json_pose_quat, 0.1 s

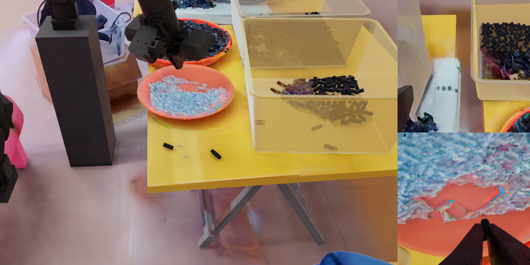R 309 -40 70, 24 19 -95, -76 64 -7, 2. L 349 316 304, 79 2 -62, 2 -100 -1, 86. Camera 308 -787 499, 4 77 -64, 100 -6 0
{"right": {"position": [0.309, -0.040, 0.070], "rotation": [0.153, -0.421, 0.894, 0.034], "gripper": 0.002}, "left": {"position": [0.349, 0.316, 0.304], "rotation": [0.010, -0.900, -0.004, -0.436], "gripper": 0.086}}

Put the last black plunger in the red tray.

{"right": {"position": [0.296, 0.020, 0.072], "rotation": [0.126, -0.505, 0.853, 0.031], "gripper": 0.000}}
